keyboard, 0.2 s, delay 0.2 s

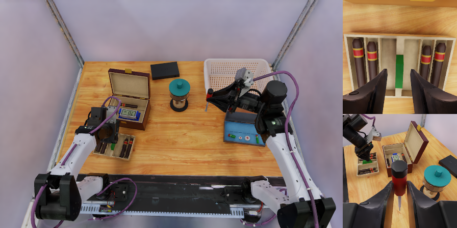R 130 617 429, -92 1 39, 39 1 92, 18. L -283 908 407, 8 87 48, 99 -1 -15, 34. Camera 976, -1 86 50, 100 2 0

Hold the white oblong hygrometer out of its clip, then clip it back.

R> x18 L> d7 r15 w15 k3 q7 l2 z26
